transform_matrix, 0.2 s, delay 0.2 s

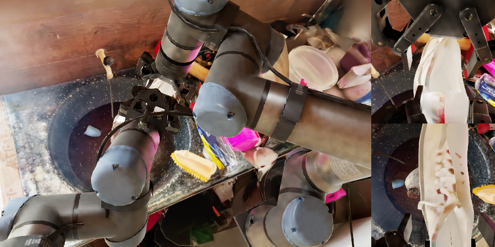R 431 -81 431, 9 6 -99, -71 -70 -11, 80. L 399 -58 426, 63 -52 -58, -65 -76 -3, 49. Camera 105 131 982, 35 -37 -86, -42 -88 21
right matrix: 0.699 -0.710 0.088 0.431 -0.715 -0.696 0.060 -0.081 0.019 -0.105 -0.994 0.431; gripper: 0.080
left matrix: 0.422 -0.653 0.629 0.399 -0.393 -0.757 -0.522 -0.058 0.817 -0.027 -0.576 0.426; gripper: 0.049

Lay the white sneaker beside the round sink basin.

right matrix: 0.699 -0.710 0.089 0.431 -0.715 -0.697 0.058 -0.081 0.021 -0.104 -0.994 0.442
left matrix: 0.422 -0.652 0.630 0.399 -0.393 -0.757 -0.521 -0.058 0.817 -0.028 -0.576 0.426; gripper: 0.009
